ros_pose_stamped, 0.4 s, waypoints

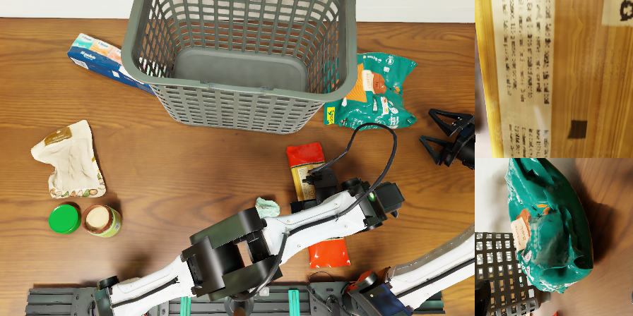R 387 -469 71, 74 58 -35, -24 -25 -94, 98. L 186 -188 15, 15 5 -99, 13 -99 -3, 107. Camera 61 29 788, 33 -4 -94, -2 -100 3
right_pose: {position: {x: 0.3874, y: -0.4691, z: 0.0706}, orientation: {x: -0.746, y: 0.341, z: -0.263, w: 0.507}}
right_gripper: {position: 0.0976}
left_pose: {position: {x: 0.1859, y: -0.1882, z: 0.0148}, orientation: {x: -0.995, y: -0.066, z: -0.077, w: 0.018}}
left_gripper: {position: 0.1067}

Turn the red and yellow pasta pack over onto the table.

right_pose: {position: {x: 0.3970, y: -0.4639, z: 0.0663}, orientation: {x: -0.751, y: 0.328, z: -0.272, w: 0.505}}
right_gripper: {position: 0.0970}
left_pose: {position: {x: 0.1853, y: -0.1883, z: 0.0148}, orientation: {x: -0.995, y: -0.077, z: -0.068, w: 0.015}}
left_gripper: {position: 0.1078}
